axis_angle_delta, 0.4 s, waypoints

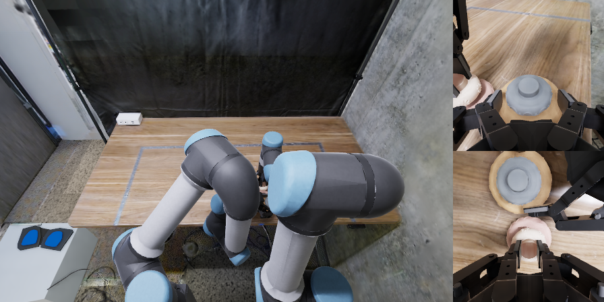R 469 -150 60, 1 0 -100, -17 99 -1, 20. L 379 -167 29, 29 -79 -54, -94 -34 -1, 72. Camera -121 44 930, 68 -2 -74, -3 -100 0

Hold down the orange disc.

right position: -0.1 0.0 -0.8; rotation: 0.00 0.09 1.00 3.3; gripper: 0.4
left position: 0.0 0.2 -0.3; rotation: 0.85 0.50 0.18 0.5
